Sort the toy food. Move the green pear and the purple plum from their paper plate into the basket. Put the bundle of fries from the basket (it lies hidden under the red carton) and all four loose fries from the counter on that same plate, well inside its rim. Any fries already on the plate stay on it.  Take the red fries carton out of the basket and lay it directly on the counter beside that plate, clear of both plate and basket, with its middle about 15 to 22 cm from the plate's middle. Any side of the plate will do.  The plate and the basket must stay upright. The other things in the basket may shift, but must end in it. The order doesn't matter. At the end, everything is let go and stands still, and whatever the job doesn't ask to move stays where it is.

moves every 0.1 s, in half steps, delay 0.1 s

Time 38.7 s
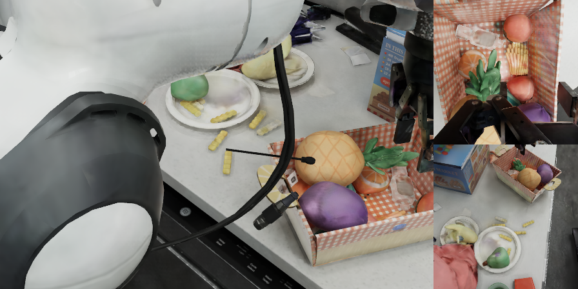C542 R563621374503599489520488403058e469553305

R502494500
R500494498
R500496498
hold
hold
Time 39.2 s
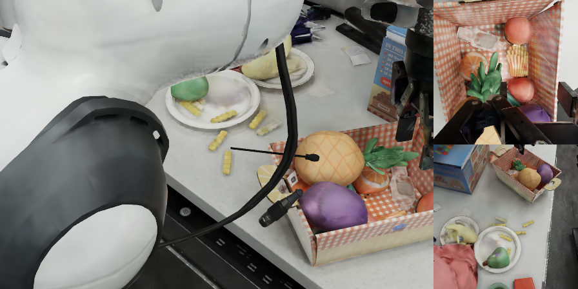C542 R564620374503599488520488403058e469555306

R496502499
R496502499
R496502499
R496502499
R496502499
R496502499
R498502500
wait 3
R499520504500500500500
R497542507496500499500
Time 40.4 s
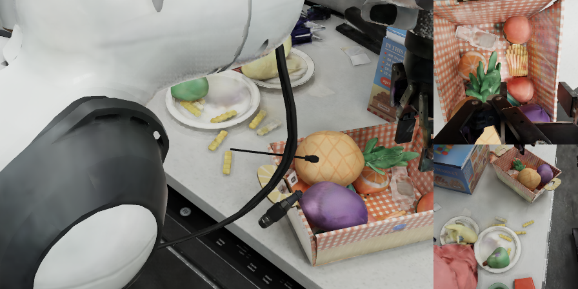C542 R564621374503599488520487403058e469555306

R496568511493500497500
R501588514489500496500
R505588513489502494500
R510592510490504492500
R514594507490504492500
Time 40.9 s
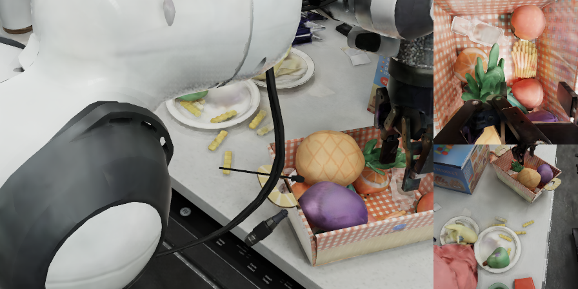C542 R561633376501599484522484404058e469558308

R515582503492504491500
R516574501494504493500
R518568498496504493500
R516558499496504493500
R514552499496504493500
